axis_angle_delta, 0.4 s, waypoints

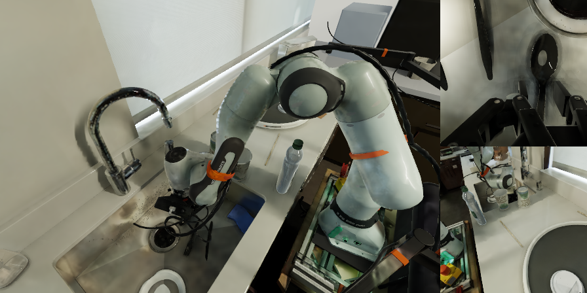R 515 265 20, 0 0 -100, 97 24 0, 35. Camera 138 558 824, 42 -59 -68, -81 -58 0

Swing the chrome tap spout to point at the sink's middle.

position: -0.2 -0.1 0.0; rotation: 0.39 0.92 0.00 0.5; gripper: 3.6
